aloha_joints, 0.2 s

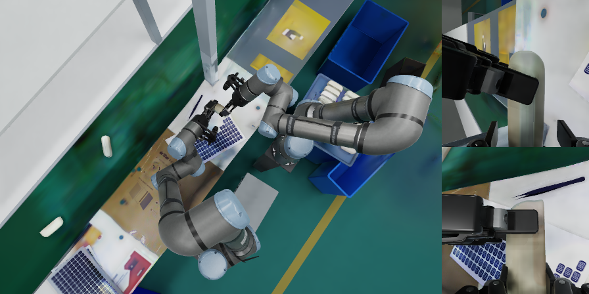R joints -75 -67 -148 -28 114 20, 353 -237 158, 30 50 -81, 8 -86 -50, 38. L joints -112 -115 -122 6 40 133, 403 -232 150, 8 -86 -50, -5 50 -87, 64. Camera 159 39 1256, 9 -12 -99, -80 -60 0
[-1.961, -2.005, -2.130, 0.107, 0.695, 2.319, 0.73, -1.309, -1.176, -2.582, -0.481, 1.989, 0.355, 0.44]

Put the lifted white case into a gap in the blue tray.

[-1.944, -1.978, -2.146, 0.081, 0.685, 2.339, 0.82, -1.309, -1.176, -2.582, -0.484, 1.987, 0.355, 0.00]
